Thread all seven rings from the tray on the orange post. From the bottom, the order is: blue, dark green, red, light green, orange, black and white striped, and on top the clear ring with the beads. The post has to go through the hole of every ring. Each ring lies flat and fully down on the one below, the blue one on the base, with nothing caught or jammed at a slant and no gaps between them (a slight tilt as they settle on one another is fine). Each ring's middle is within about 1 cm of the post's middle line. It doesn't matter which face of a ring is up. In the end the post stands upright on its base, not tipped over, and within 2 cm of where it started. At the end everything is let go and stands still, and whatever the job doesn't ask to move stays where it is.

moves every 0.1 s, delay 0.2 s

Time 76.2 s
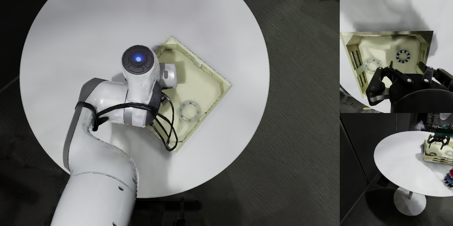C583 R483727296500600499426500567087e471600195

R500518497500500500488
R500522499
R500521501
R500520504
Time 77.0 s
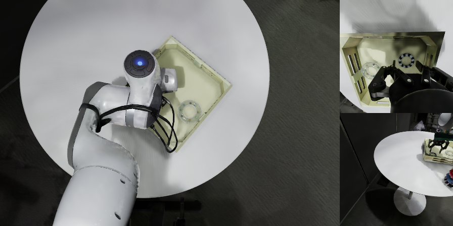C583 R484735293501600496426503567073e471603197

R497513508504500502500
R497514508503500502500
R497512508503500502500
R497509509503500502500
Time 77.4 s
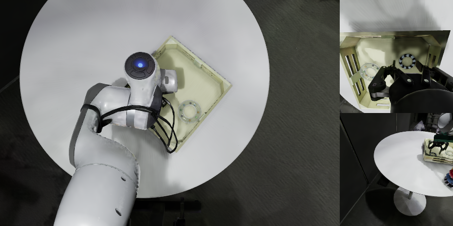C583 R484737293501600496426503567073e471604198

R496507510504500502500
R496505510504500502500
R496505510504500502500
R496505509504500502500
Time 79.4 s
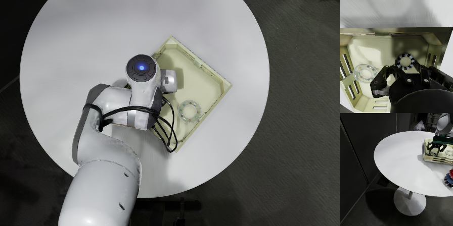C583 R483739296500600500426500567061e472605199

R500489498
R500479497
R499461493499498500490
R498446488499497500490
R495431473498494499490
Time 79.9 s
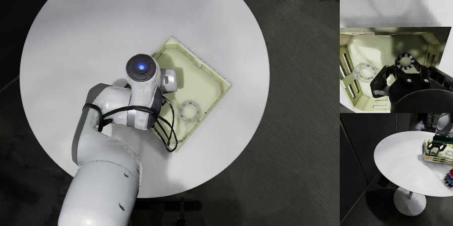C583 R483735297499600501425499566061e472602196

R491424458498491498490
R487422442497489497490
R482423430497488497490
R480427422497488497490
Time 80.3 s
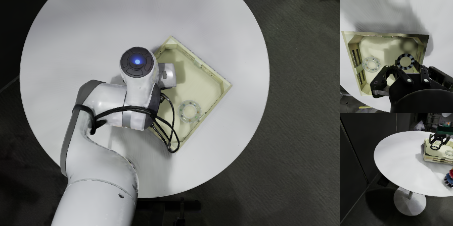C583 R479715292499600501420498560061e471590186

R479431417498488497490
R479436414498488497490
R479439412498488498490
R477452408498488498490
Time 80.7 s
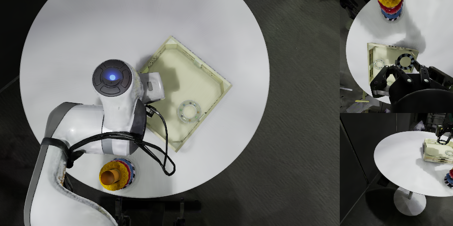C583 R472697276500600500414500551061e471577170

R476463405499487498490
R476482407499488498490
R476497410499489498490
R481507422500491498490
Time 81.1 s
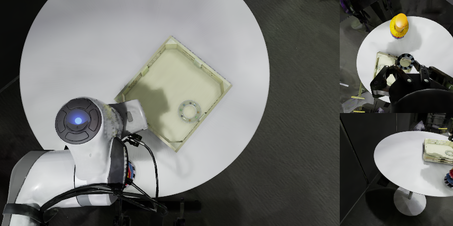C583 R464685254500600499408501540061e473567148

R485511434501492498490
R491509452502494498490
R494506465503496498490
R498502479503498498490
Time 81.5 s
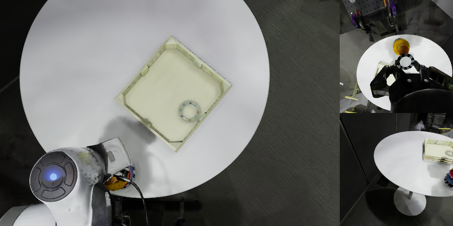C583 R457688234501600496405502531061e476564134

R500500489503499498490
R501498495503500498490
R501498497503501498490
R501498498503501499490
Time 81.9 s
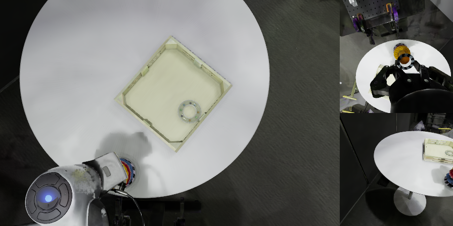C583 R457689229501600497404502529061e477564129

R501498497503501499490
R500498497
R500498497
R500498498
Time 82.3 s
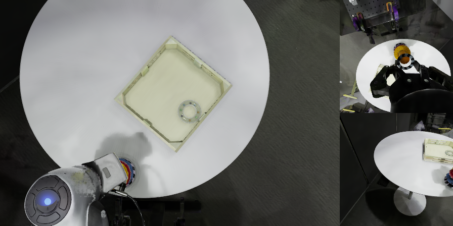C583 R457689229502600498404503529061e477564128

hold
hold
R501501501
R501501502
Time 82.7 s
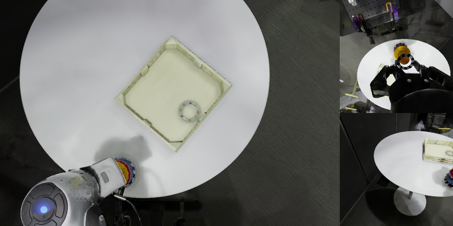C583 R457688228502600500404502530061e478564126

R501501501
R500501501
hold
hold
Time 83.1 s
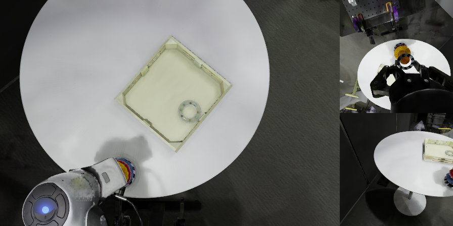C583 R457688228502600500405502530061e478564127

hold
R500506501
R500511500
R501516500
R501519500
R501521500
R501522500
R501525501
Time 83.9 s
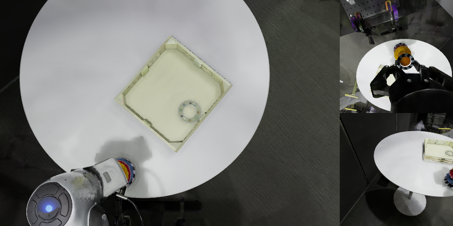C583 R457693228502600500405502530061e477564130

R501525500
R501525500
R501522500
R501515500
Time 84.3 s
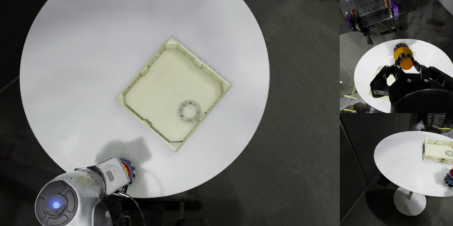C583 R457700228502600500405502530061e475565134

R501512501
R501510501
R500510500
R500511500
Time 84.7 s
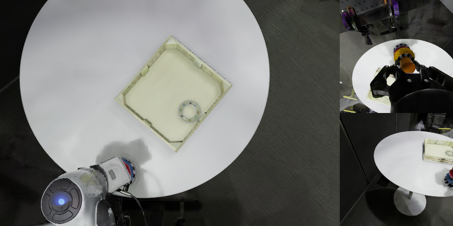C583 R457703228503600500405503530061e474565138

R500512500
R500511500
R500508500
R500505500
